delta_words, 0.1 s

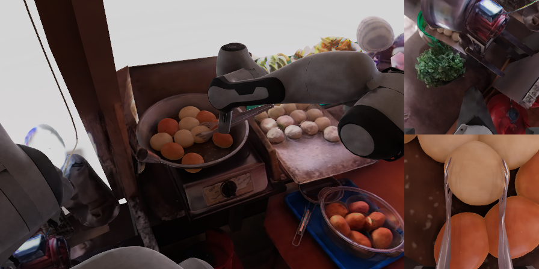R 78 763 893, -3 100 0, 15 0 99, 49. L -307 576 342, 1 100 0, 50 0 87, 78. Camera 983, 0 67 74, 100 0 0

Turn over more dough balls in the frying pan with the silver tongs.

R up 4 tipright 1 close 1
